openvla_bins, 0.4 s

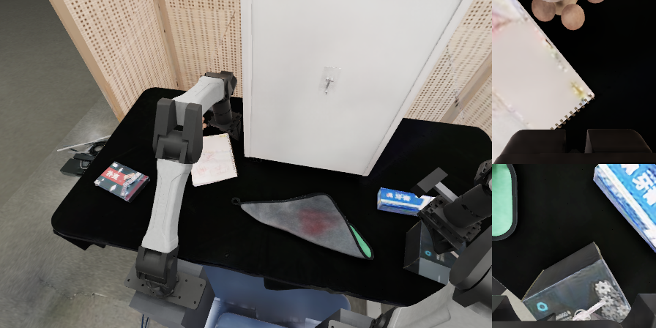R 473 195 635, -11 57 81, 82 -41 40, 41. L -31 -93 949, 5 47 88, 47 -79 39, 0. Camera 725, -1 -62 -78

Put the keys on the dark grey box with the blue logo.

127 113 107 130 131 125 148 128 128 128 128 128 128 0
